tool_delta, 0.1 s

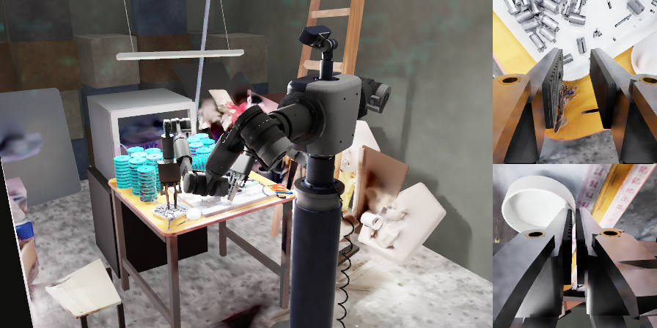R -68 827 1843, -36 84 -41, 75 0 -66, 2. L -308 818 1745, 0 100 0, 97 0 23, 20. Camera 860, 0 34 94, 100 0 0

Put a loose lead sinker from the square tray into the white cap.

R504498505501500500498 L504502511500500500495
